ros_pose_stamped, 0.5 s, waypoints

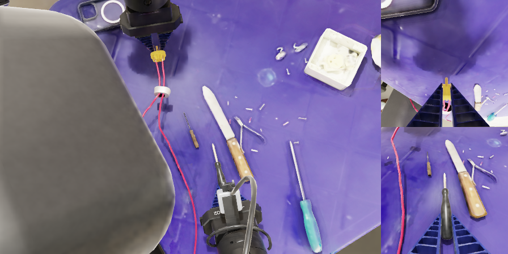R 229 -95 18, 20 73 -65, 96 -27 0, 18. L 244 236 65, -10 -29 -95, 95 -31 0, 14. Camera 154 -84 1028, 7 14 -99, 88 -47 0
right_pose: {position: {x: 0.2294, y: -0.0947, z: 0.0180}, orientation: {x: -0.724, y: -0.550, z: -0.332, w: 0.252}}
right_gripper: {position: 0.0185}
left_pose: {position: {x: 0.2436, y: 0.2357, z: 0.0650}, orientation: {x: 0.800, y: 0.580, z: -0.126, w: 0.090}}
left_gripper: {position: 0.0145}

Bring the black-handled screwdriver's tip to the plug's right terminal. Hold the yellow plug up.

right_pose: {position: {x: 0.2260, y: -0.0946, z: 0.0117}, orientation: {x: -0.724, y: -0.551, z: -0.330, w: 0.253}}
right_gripper: {position: 0.0361}
left_pose: {position: {x: 0.2433, y: 0.2352, z: 0.0648}, orientation: {x: 0.799, y: 0.580, z: -0.126, w: 0.090}}
left_gripper: {position: 0.0000}
